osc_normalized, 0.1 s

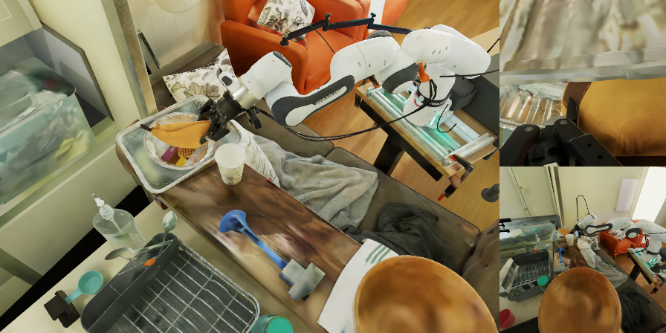R 976 -131 661, 80 -11 -59, 13 99 -1, 65. Camera 1188 579 1466, -29 -52 -80, -87 49 0

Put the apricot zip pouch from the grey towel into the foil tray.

[0.000, 0.000, 0.000, 0.000, 0.000, 0.000, 0.43]
